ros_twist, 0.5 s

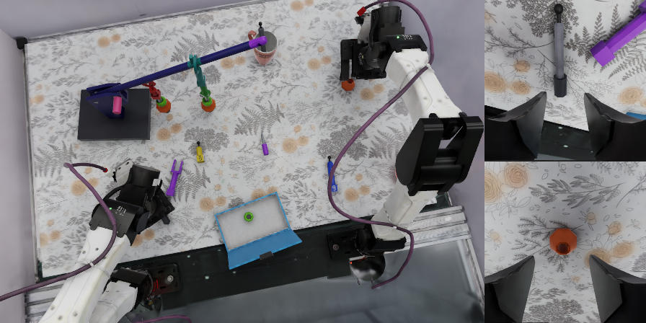R 454 -368 60, 38 -4 -92, -11 -99 0, 63. L 178 223 57, 22 8 -97, 41 -91 2, 44. Camera 116 9 883, 18 -3 -98, -18 -98 0

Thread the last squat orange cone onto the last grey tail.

right_twist: {linear: {x: -0.006, y: 0.000, z: -0.051}, angular: {x: 0.01, y: 0.03, z: 0.02}}
right_gripper: {position: 0.064}
left_twist: {linear: {x: -0.009, y: 0.004, z: -0.049}, angular: {x: 0.02, y: 0.04, z: 0.00}}
left_gripper: {position: 0.044}
